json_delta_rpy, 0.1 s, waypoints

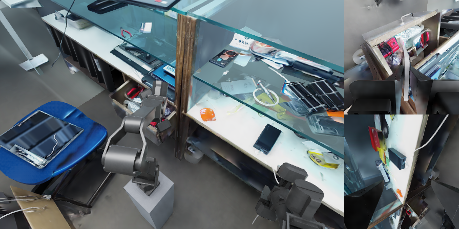R 256 -115 521, 77 31 -55, -56 -9 -83, 84. L 242 410 464, 36 50 -79, 21 78 59, 6. Camera -118 4 1126, 47 39 -79, 64 -77 0

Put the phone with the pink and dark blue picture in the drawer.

{"right": {"position": {"x": -0.1, "y": -0.1, "z": -0.1}, "rotation": {"roll": 0.6, "pitch": -0.2, "yaw": 0.1}, "grip": 1.00}, "left": {"position": {"x": 30.5, "y": 81.0, "z": -43.0}, "rotation": {"roll": -8.6, "pitch": 0.9, "yaw": 30.1}, "grip": 0.00}}
